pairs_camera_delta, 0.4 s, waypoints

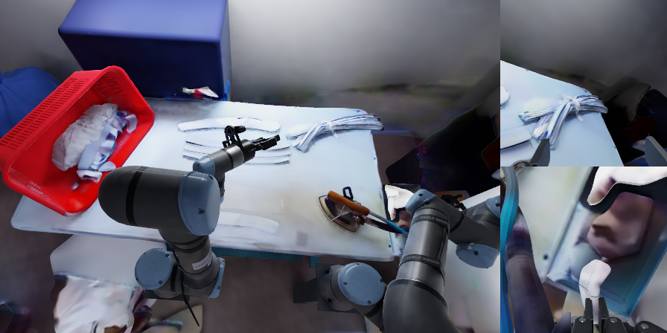R 634 250 945, -3 46 88, 93 -31 19, 8. L 78 -105 999, 73 -38 57, 61 0 -79, 87. Camera 1072, 2 -47 -88

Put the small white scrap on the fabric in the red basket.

R: position x=-40 y=-130 z=+26 rotation rx=+1.1 ry=-18.2 rz=-20.2 grip=-8 | L: position x=+0 y=+0 z=+0 rotation rx=-0.1 ry=+0.0 rz=+0.0
